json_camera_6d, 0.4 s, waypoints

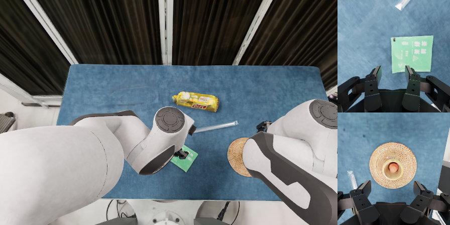R 307 125 715, -1 38 93, 3 93 -38, 75. L 7 139 790, 1 38 93, 81 54 -23, 43. Camera 851, 0 -38 -92
{"right": {"position": [0.307, 0.125, 0.715], "rotation": [0.999, -0.026, 0.020, 0.032, 0.926, -0.376], "gripper": 0.075}, "left": {"position": [0.007, 0.139, 0.790], "rotation": [0.586, -0.753, 0.300, 0.810, 0.539, -0.230], "gripper": 0.043}}

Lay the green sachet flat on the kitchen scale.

{"right": {"position": [0.312, 0.123, 0.714], "rotation": [1.000, -0.018, 0.004, 0.018, 0.922, -0.387], "gripper": 0.075}, "left": {"position": [0.022, 0.139, 0.822], "rotation": [0.568, -0.762, 0.310, 0.823, 0.522, -0.224], "gripper": 0.043}}
